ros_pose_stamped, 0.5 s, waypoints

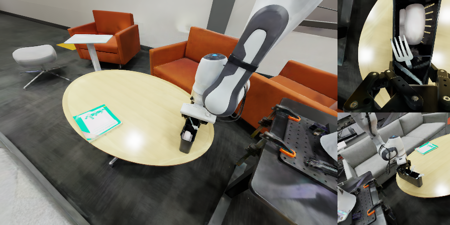R 483 114 98, 2 0 -100, 95 31 2, 62. Camera 326 524 585, 44 -56 -70, -76 -65 5
pose: {position: {x: 0.4831, y: 0.1136, z: 0.0983}, orientation: {x: 0.586, y: 0.811, z: 0.007, w: 0.007}}
gripper: {position: 0.0623}

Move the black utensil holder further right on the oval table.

pose: {position: {x: 0.4760, y: 0.1126, z: 0.1348}, orientation: {x: 0.586, y: 0.811, z: 0.000, w: 0.000}}
gripper: {position: 0.0225}
